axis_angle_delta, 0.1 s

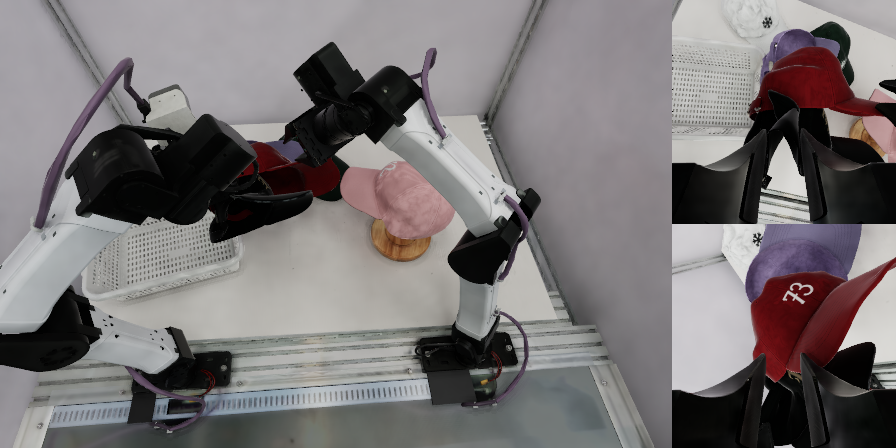R 308 31 350, 58 34 -74, -55 -51 -66, 32. L 217 164 380, 85 14 -51, 26 -95 18, 30. Camera -190 -9 841, 55 -3 -84, -7 -100 0

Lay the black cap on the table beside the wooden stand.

right position: 0.2 0.1 -0.4; rotation: 0.22 0.91 0.34 2.1; gripper: 0.0
left position: -0.2 0.0 -0.4; rotation: 0.62 0.73 -0.28 1.6; gripper: 0.0
